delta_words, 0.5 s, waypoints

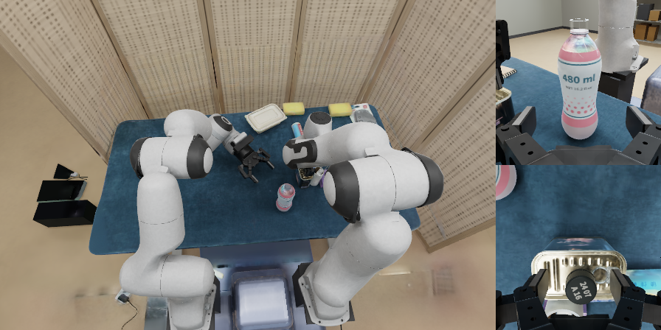R 220 1044 597, 0 100 0, -15 0 99, 58. L 44 1022 552, 67 26 -69, -72 0 -70, 85. Camera 1159, -2 86 51, 100 3 0

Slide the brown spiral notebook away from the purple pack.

R up 43 near 1 cw 13 close 1 L right 0 tipaway 0
